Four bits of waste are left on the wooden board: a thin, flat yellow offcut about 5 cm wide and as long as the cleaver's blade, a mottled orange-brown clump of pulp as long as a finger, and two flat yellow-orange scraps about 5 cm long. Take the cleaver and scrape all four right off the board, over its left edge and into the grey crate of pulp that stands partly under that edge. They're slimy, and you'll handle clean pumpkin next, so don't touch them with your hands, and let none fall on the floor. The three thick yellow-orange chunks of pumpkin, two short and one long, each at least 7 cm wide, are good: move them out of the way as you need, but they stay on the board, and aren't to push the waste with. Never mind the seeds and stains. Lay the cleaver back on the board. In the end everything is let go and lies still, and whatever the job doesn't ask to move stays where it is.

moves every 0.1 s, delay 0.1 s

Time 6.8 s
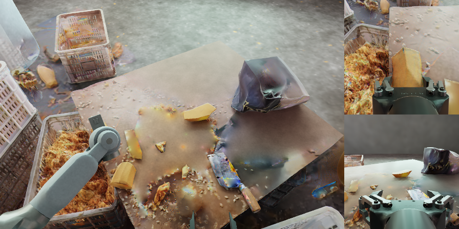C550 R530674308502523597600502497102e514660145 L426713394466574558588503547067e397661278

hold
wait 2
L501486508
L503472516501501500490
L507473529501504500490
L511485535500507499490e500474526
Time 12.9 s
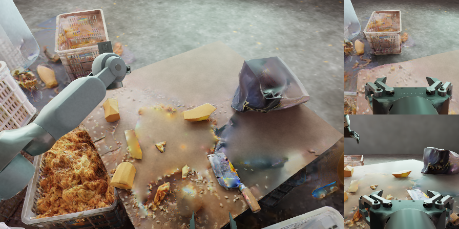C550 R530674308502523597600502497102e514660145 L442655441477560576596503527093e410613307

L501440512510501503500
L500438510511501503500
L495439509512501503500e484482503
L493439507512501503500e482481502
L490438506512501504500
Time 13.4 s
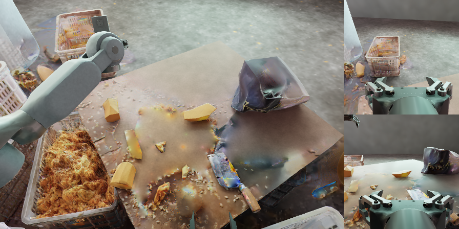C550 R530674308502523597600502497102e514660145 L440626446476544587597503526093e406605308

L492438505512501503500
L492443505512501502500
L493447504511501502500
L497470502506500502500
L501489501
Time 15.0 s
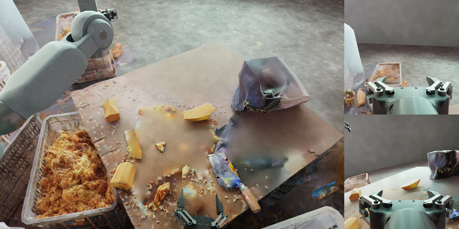C550 R518665324500510599595530497102e517669161 L436601449474526593597503526093e401598309

R447470547506496522500e509523557
R439471547504494522500e511520562
R430472545502492520500e512516568
R420475541499489518500e513511572
R413480535495487516500e513505575
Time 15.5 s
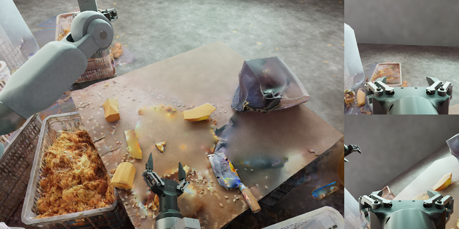C550 R488655345488506599576564506102e522677191 L436601449474526593597503526093e401598309

R409486527492486512500e514498578
R407493518490485507500e514491579
R409503509488484501500e514484578
R417512500487485496500e514477576
R429522493486486492500e513470573
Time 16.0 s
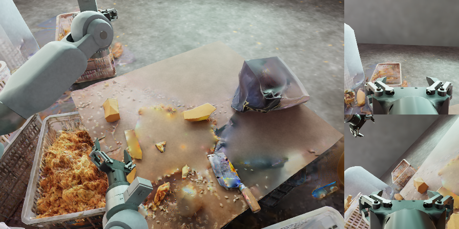C550 R445657352463525589566575506102e529672227 L436601449474526593597503526093e401598309

R444532488485488487500e512465570
R463539487485491482500e511460565
R481541486486493480500e510456559
R500542488487495478500e509454552
R517540492489498477500e508454546
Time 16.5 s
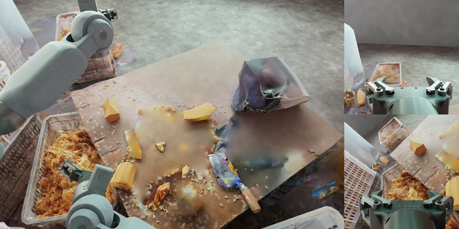C550 R429678344463560571584554498102e534655256 L436601449474526593597503526093e401598309

R530535495491500477500e506454539
R538529497492502477500e505456533
R542522500493503479500e503460527
R540514503495503482500e502465522
R536509504496504486500e502471516
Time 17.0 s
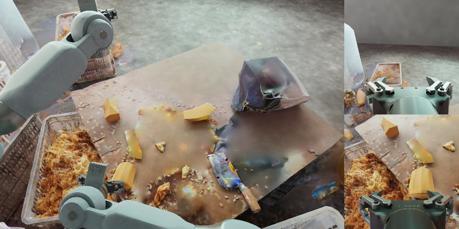C550 R446692341491580560597520488102e537636271 L436601449474526593597503526093e401598309

R528505503497503490500e501479511
R517501503499502494500e501487506
R507500502500501497500e500494503
R503500501
hold
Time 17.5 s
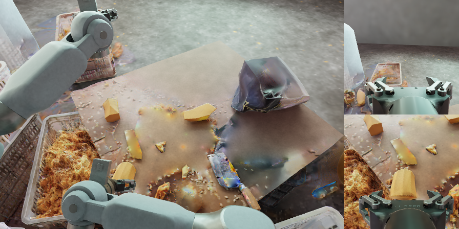C550 R454693342501582558598510485102e537630275 L436601449474526593597503526093e401598309

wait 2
R500512508
R500525516
R502527515
R502525511e494498503
R500521511e494496504
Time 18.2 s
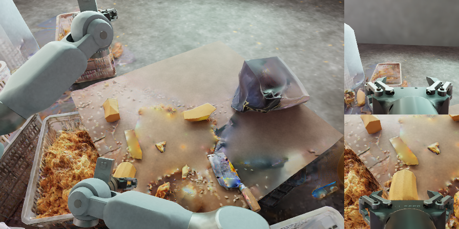C550 R453703348500582558598510485102e535631275 L436601449474526593597503526093e401598309

R502518512
R502515510
R500512507
R499511504
R499509504
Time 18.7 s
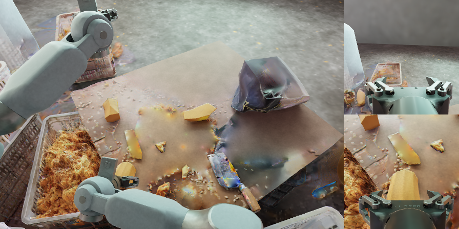C550 R454708352501581558598510484102e533631276 L436601449474526593597503526093e401598309

R500509503
R500508503
R499508503
R499508503
R499506501
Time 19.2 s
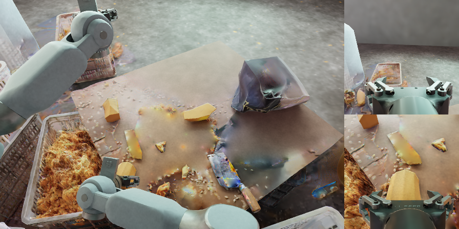C550 R454712354501581558598510484102e531632276 L436601449474526593597503526093e401598309

R500503500500499500460
R498501499500499500460
R499501499500500500460
R500501499500500500460
R500501499500500500460
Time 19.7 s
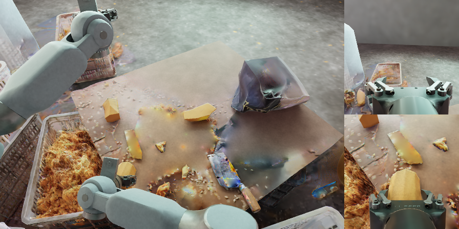C550 R454712354501581558598510485076e532632276 L436601449474526593597503526093e401598309

R500501499500500500460
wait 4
R506483501
R511466503
R521464512501499500490
R528472516502497501490
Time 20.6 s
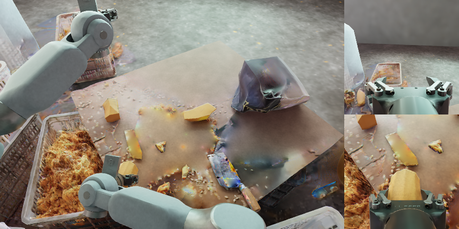C550 R458705354501582557599509486076e536629275 L436601449474526593597503526093e401598309

R536481514
R524486510
R521490511501498500490
R525494512501497500490
R539495515501498500490
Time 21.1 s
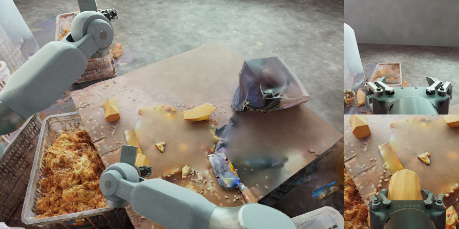C550 R474701359498582557599510490076e548624272 L436601449474526593597503526093e401598309

R527495511
R527494511501499500490
R529494513501497500490
R540494516
R530495513502499499490
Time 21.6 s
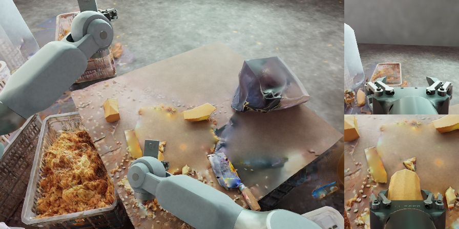C550 R487701363496582557599510493076e557620268 L436601449474526593597503526093e401598309

R527495512
R530495512501498500490
R540494515501498500490
R531494513
R530495512501499500490
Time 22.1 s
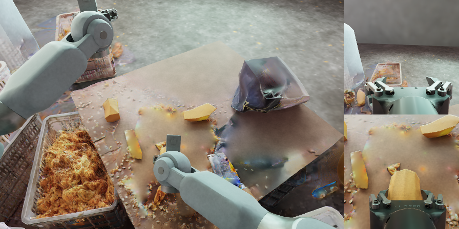C550 R502701367494582557599509497076e565616263 L436601449474526593597503526093e401598309

R530495513
R542495516501499499490e513482494
R530494513e508482498
R530493513501499499490
R532494513501497500490
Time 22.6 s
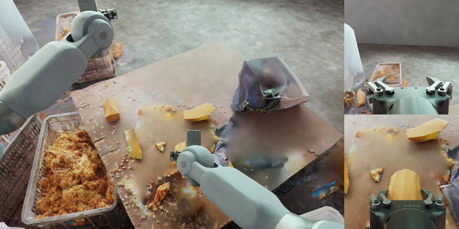C550 R515701371490582556599510502075e570611260 L436601449474526593597503526093e401598309

R543495516
R533495512
R529494512501499499490e504484500
R530494513501497500490e503481501
R543492517502498499490
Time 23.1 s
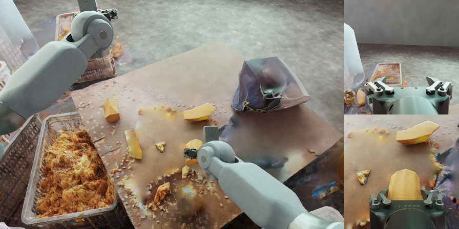C550 R528702375488582556599511506075e572607258 L436601449474526593597503526093e401598309

R534493513
R532495512501500499490
R531495513501498500490e499486504
R540494515501498499490e498484505
R532492513
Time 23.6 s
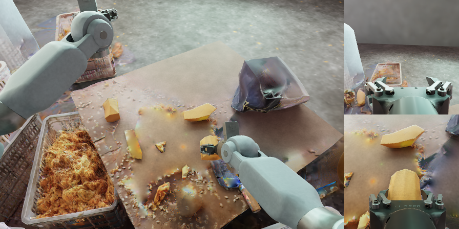C550 R544702380486582556599510509075e573603259 L436601449474526593597503526093e401598309

R530493513501499499490
R530494514
R541494515501499499490
R531494512e493492508
R529496512501499499490e491493511
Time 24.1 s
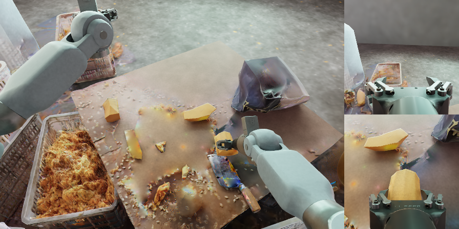C550 R559701384485582555599510511075e571602261 L436601449474526593597503526093e401598309

R531495514501497500490
R542495515501498499490
R533496511
R523505509
R515510508
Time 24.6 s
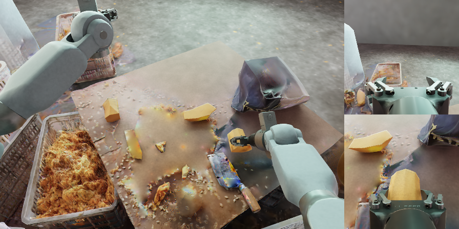C550 R571702389483582555598510515075e565604266 L436601449474526593597503526093e401598309

R517513506501500499490
R516510505
R510504505
R506503504
R503504504
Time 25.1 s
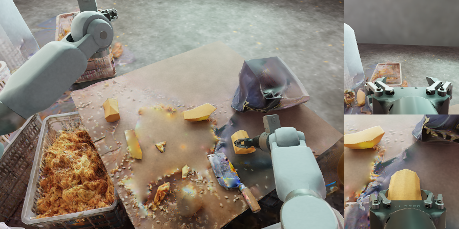C550 R577707390483582555598510516075e559611270 L436601449474526593597503526093e401598309

R503505503
R503505503
R503504503
R503504503
R503503503e481516507
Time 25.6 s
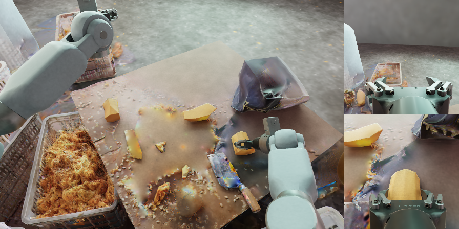C550 R577710391483581555598510516075e555615271 L436601449474526593597503526093e401598309

R503503501e485512505
R502503500e490508503
R502503499e492506503
R502502499e492506503
R502502499e492506503
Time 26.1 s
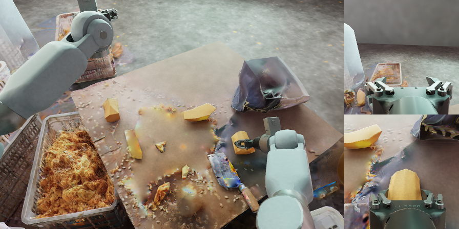C550 R577711391482581556598511516075e553617272 L436601449474526593597503526093e401598309

R502502499e492507502
R502502499e492507502
R502502499e492507502
R502502499e492507502
R502502499e493507502
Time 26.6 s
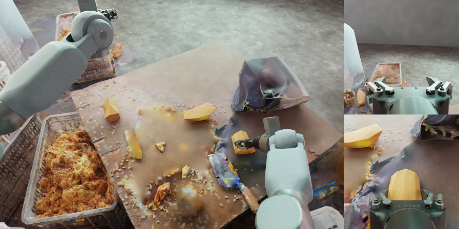C550 R577710391483581556598510516075e552617272 L436601449474526593597503526093e401598309

R502502499e493507502
R502502499e493507502
R502502499e493507502
R502502499499499499521e493507502
R502502499499500499521e493507502
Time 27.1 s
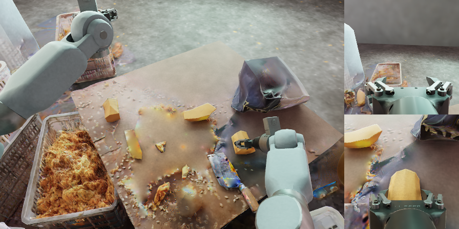C550 R577710391482581555598510517076e552617272 L436601449474526593597503526093e401598309

R502503499500501500519e499502500
R499498501501500501507
R500496502
R500496502
R499498502
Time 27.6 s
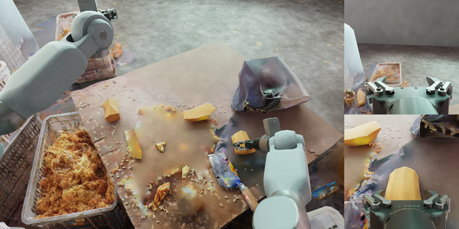C550 R578711391483582555598509516095e553617272 L436601449474526593597503526093e401598309

hold
R501483495
R502465489
R499447482503499503500
R493446477505498504500
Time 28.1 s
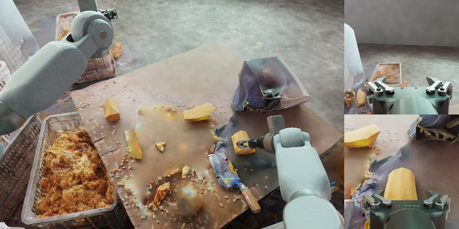C550 R581701387484581556598509515095e565606264 L436601449474526593597503526093e401598309

R489468468507497506486
R487483466509497507486
R488497461508498507489e530490456
R489498462509498507486
R490499462509498507489
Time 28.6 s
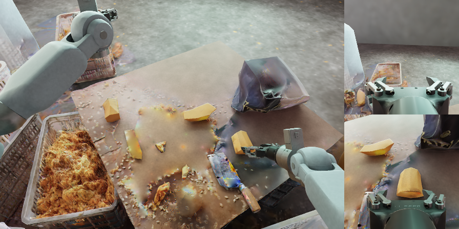C550 R576691371474569567596516521079e584594243 L436601449474526593597503526093e401598309

R492501461508498507492
R491503460508498507486
R491504459509498507488
R491505459509499507491
R492507460508499507487
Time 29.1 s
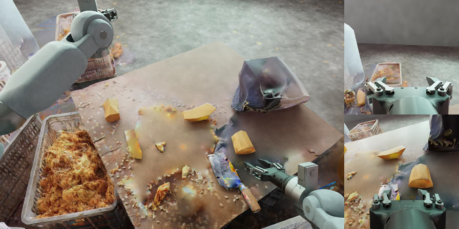C550 R573690353465553577594523527061e592595225 L436601449474526593597503526093e401598309

R491509463507498507488
R494510469505499505492
R496510474504499504500
R496506484502499503500
R498508487501500502494
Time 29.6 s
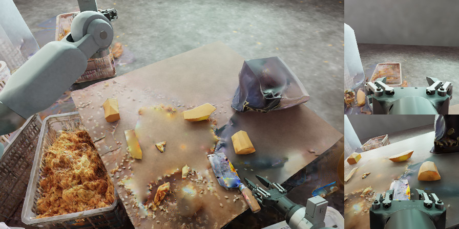C550 R571693340459542581591527532050e594598215 L436601449474526593597503526093e401598309

R497506489502500502494
R498508488502500502495
R499508490
R499508491501500501500
R500506492
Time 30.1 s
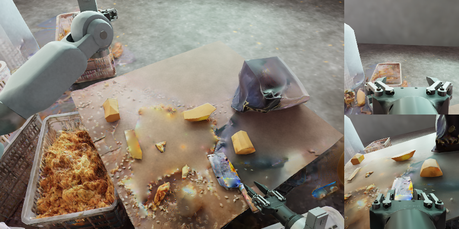C550 R569694336458537583590528533044e594600214 L436601449474526593597503526093e401598309

R500507491501500502500
R501505492
R502505495
R501502498
R501502499
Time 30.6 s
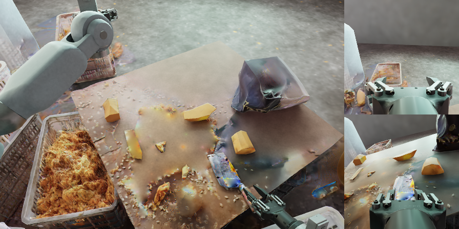C550 R569697334457536583589530534044e594602216 L436601449474526593597503526093e401598309

R501502499
R501501499
R501501499
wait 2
R501512505499499501500
R501522510499499502500
R500521510
R500519506499499501500
R500516504
R500515504
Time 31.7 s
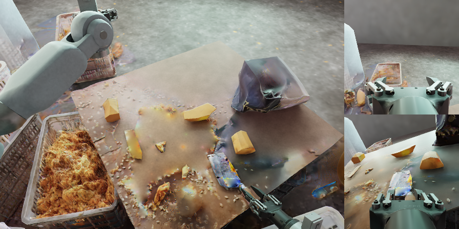C550 R569705337455536582588532534044e592606222 L436601449474526593597503526093e401598309

R499512503
R499509503499500501500
R499505502
R500505501
R499506501
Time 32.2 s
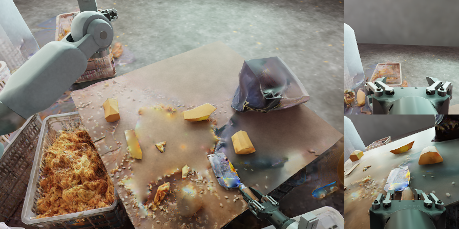C550 R569709338455536582588533534044e590610225 L436601449474526593597503526093e401598309

R498507501
R499507501
R499505501
R499502501500500500460
R499499501500500500460e500503496
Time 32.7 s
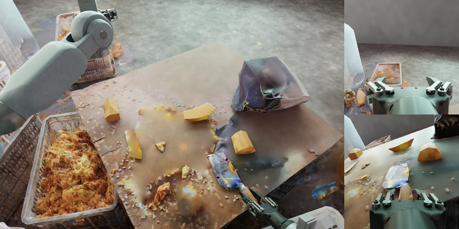C550 R569712338455536581588533534034e590612226 L436601449474526593597503526093e401598309

R499499501500500500466e501503496
R500499500501500500473
R500499500501500500473
R500499501500500500473
hold
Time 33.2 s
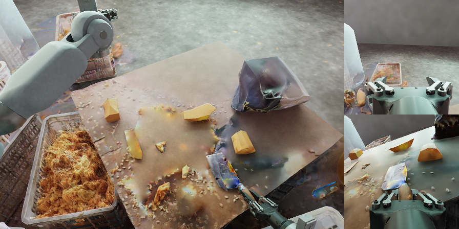C550 R569712338455536581588533534028e590612225 L436601449474526593597503526093e401598309

hold
hold
hold
R499488501501498496490
R498478501502497492490
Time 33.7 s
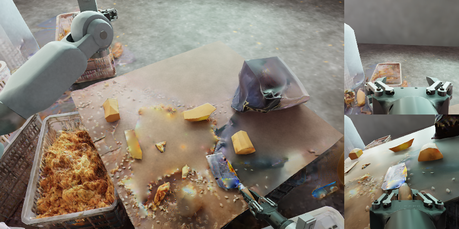C550 R569712338455538581588531535028e590610224 L436601449474526593597503526093e401598309

R497473503504495488490
R494474505506493485490
R489474503506494483490
R485473500505496482490
R475475492504502487490
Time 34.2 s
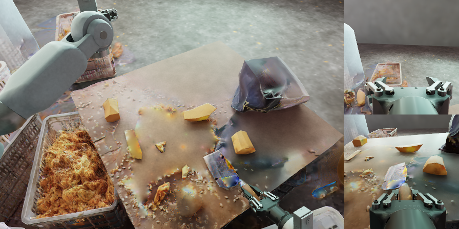C550 R566702338460545580590502544028e593601219 L436601449474526593597503526093e401598309

R469477486503508491490
R465483481502508494490
R463484481502508495490
R464486482502509494490
R462487480502509495490
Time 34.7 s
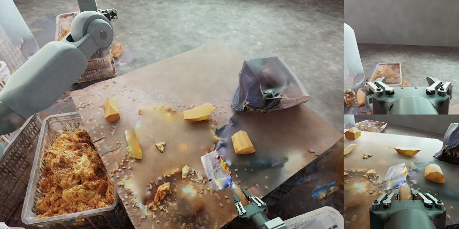C550 R554694330482547587595485528028e595597211 L436601449474526593597503526093e401598309

R460490480501509496490
R460496479500510497490
R456497479501509498490
R468499485500505499490
R469501486499505500490
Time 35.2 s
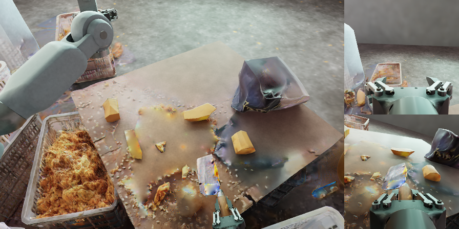C550 R538691321500546589597478511028e593601219 L436601449474526593597503526093e401598309

R471501486500510499490
R457503482500509501490
R466504486500505501490e488527525
R470505487500506501490e485531522
R473504487500509501490
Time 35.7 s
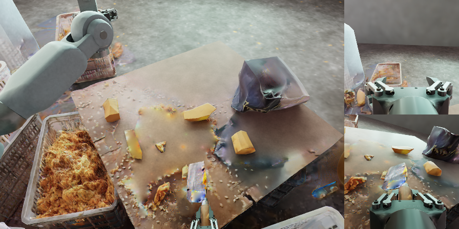C550 R528691314517545588597476494028e587614231 L436601449474526593597503526093e401598309

R465505487499507502490
R472503489499505501490
R481502494500503501490e492555463
R490505492500505502490e490556450
R491506492499505501490
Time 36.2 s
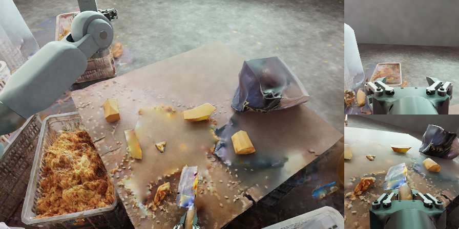C550 R516692311524544586596476486028e579634229 L436601449474526593597503526093e401598309

R491506492499505501490
R491503495500504501490e482535469
R493503495500504501490
R493503495500503501490
R493502496500503500490
